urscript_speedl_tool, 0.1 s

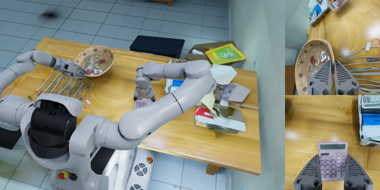R 8 1075 766, 3 97 26, 100 0 -10, 109. L -375 1048 952, 58 76 28, -34 54 -77, 8. Camera 1150, 0 80 60, 100 1 0

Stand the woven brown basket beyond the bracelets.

speedl(in_tool([0.065, -0.095, 0.014, 0.03, 0.07, -0.09]), a=5) # right
rq_move(38) # right
speedl(in_tool([-0.044, -0.035, -0.002, 0.08, -0.08, -0.14]), a=5) # left
rq_move(253) # left
